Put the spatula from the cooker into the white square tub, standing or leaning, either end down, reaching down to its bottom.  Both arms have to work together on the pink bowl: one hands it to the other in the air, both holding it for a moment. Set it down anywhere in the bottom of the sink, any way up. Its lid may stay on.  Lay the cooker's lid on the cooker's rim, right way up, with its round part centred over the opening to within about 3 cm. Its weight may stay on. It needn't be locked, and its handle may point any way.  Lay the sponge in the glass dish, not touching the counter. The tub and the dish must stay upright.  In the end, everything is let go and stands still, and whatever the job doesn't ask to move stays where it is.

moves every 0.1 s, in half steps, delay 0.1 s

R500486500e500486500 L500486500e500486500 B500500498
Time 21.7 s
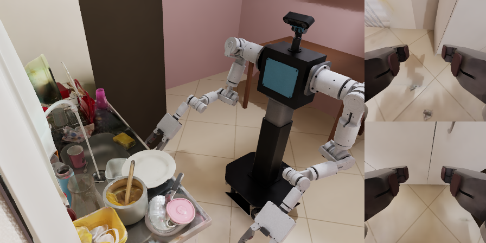C534 R447797597438567460446500584101e577741694 L581819428441569457442502582102e717744517 E500532

R504472498e500472500 L501470496e501472498
R504464498e502464501 L502462494e501464498
R503464499e500464500 L502462497e500464500
R503464499e500464500 L501462498e500464500
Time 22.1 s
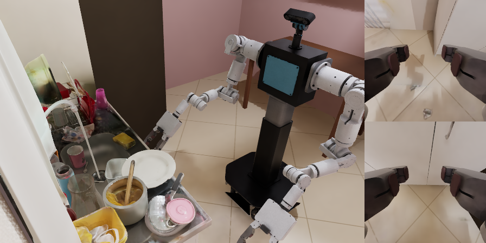C534 R447791598438567460446500584101e577736694 L581813429441569457442501582102e717739517 E500532

R501464498e500464500 L499464497e500464500
R501466498e500464500 L501464496e498462499
R501464498e500464500 L502462497e501462498
R504464498e501464498 L501462498e501464498
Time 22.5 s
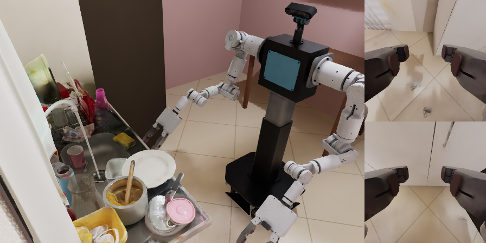C534 R447785598438567460446500584101e577729694 L581807429441569457442502582102e717733517 E500532

R503464499e502464501 L501462496e498464499
R503464499e500464500 L501462496e498464499
R501464498e500464500 L501462496e500464500
R501464498e500464500 L501464498e500464500
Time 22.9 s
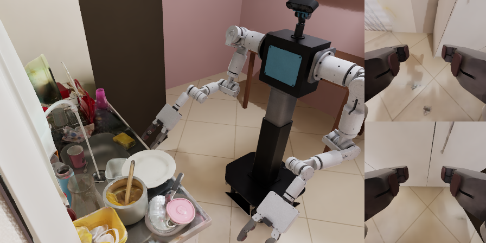C534 R447778598438567460446500584101e577722694 L581800429441569457442501582102e717726517 E500532

R503464499e500464500 L501464498e501462498
R503464499e502464501 L501462496e501462498
R503464499e500464500 L501462496e498462499
R501464498e500464500 L502462497e500464500
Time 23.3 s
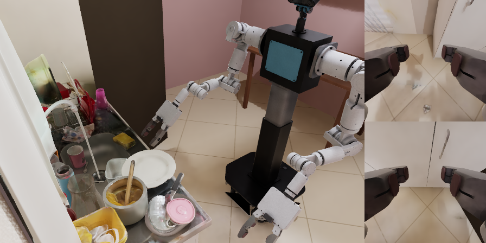C534 R447771598438567460446500584101e577715694 L581793429441569457442501582102e717719517 E500532

R501466498e500464500 L501462498e501464498
R503466499e500464500 L499464497e498464499
R503464499e502464501 L501462496e498464499
R501464498e500464500 L502462497e500462500
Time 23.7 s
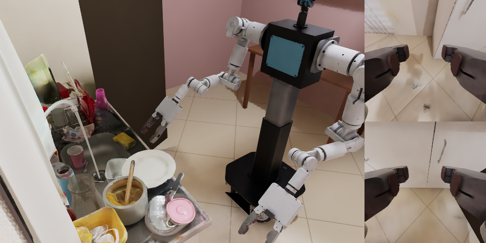C534 R447764598438567460446500584101e577708694 L581786429441569457442501582102e717712517 E500532

R501464498e500462500 L502462497e501462498
R504464498e500464500 L499464497e501464498
R504464498e500464500 L499462497e498464499
R501464498e501464498 L501462496e500464500
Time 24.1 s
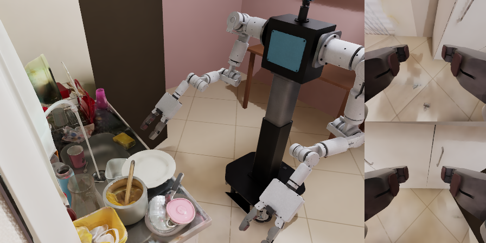C534 R447757598438567460446500584101e577701694 L581779429441569457442501582102e717705517 E500532

R501464498e501464498 L502464497e500464500
R503464499e500464500 L501464498e501464498
R503464499e502464501 L501462496e501462498
R503470499e500470500 L501468496e498468499
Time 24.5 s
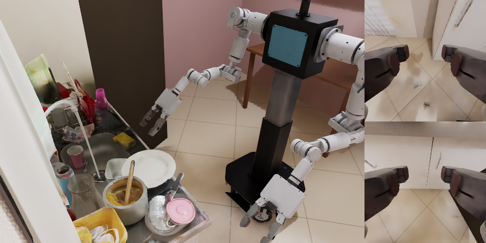C534 R447750598438567460446500584101e577695694 L581772429441569457442501582102e717698517 E500532

R501484498e500484500 L499482497e500484500
R502496497e500494500 L501494498e500494500
Re500498500 Le500498500
Re502500501 L502498497e501498498
